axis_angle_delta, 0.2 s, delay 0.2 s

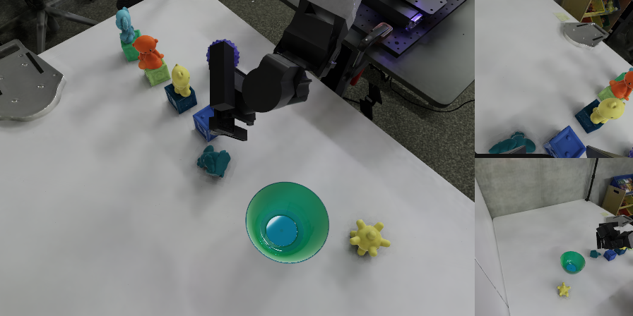R 563 -29 135, 53 -67 -52, -62 -73 29, 72. Camera 756 258 627, -29 -34 -89, -75 66 -1

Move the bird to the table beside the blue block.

position: 1.6 4.2 -2.9; rotation: 0.37 -0.66 -0.65 11.5; gripper: 7.3
